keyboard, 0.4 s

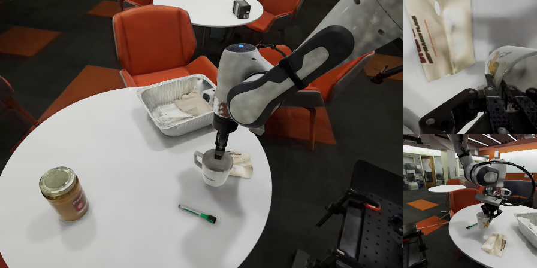R 103 611 510, -2 99 -11, -17 -12 -98, 9. Camera 729, 6 72 70, 100 -8 0

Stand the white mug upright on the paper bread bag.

> d3 r2 w16 q16 x9
